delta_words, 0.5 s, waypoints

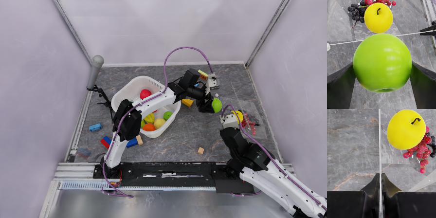R 308 730 281, 16 55 82, 92 -38 8, 2. L 225 673 404, 92 37 -15, -10 -17 -98, 75. Camera 853, -3 87 50, 100 3 0

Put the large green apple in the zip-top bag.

R up 1 away 1 tipaway 0 close 2 L right 18 up 24 near 12 tipaway 1 cw 1 tipright 6 close 40
